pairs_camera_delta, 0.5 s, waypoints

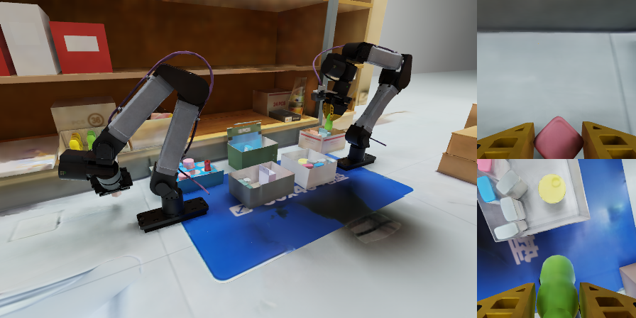R 352 -162 946, -26 91 33, -23 -39 89, 25. L -391 89 777, -33 34 88, 87 -24 42, 28. Camera 449, 0 -92 -39

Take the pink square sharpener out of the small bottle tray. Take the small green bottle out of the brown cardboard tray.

R: position x=-30 y=+102 z=-131 rotation rx=-0.4 ry=-29.8 rz=-13.5 grip=-2 | L: position x=-3 y=+28 z=+10 rotation rx=-0.4 ry=-0.5 rz=+2.8 grip=-3
